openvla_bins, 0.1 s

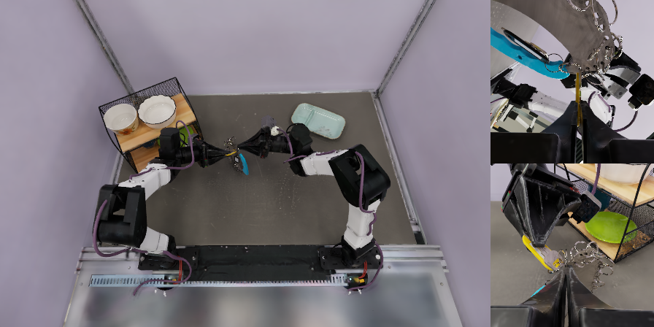R -13 -60 915, -99 -10 -3, 8 -89 45, 2. L -65 -36 906, 90 -18 39, 1 -89 -45, 4. Camera 960, -3 -49 -87

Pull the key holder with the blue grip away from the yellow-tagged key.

128 127 124 128 127 130 0 128 127 124 128 128 128 0
